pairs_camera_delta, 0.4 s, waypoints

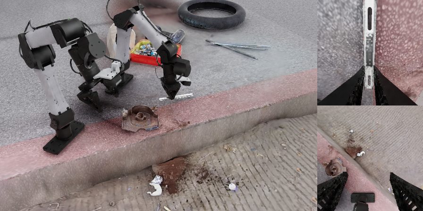R -164 -14 978, 43 83 35, -43 53 -73, 94. L 63 -45 1479, 9 78 62, 35 55 -75, 21. Camera 881, 0 -80 -59

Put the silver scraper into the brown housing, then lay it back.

R: position x=+0 y=+0 z=+0 | L: position x=+13 y=+6 z=+18 rotation rx=+2.1 ry=+2.1 rz=-2.2 grip=-21
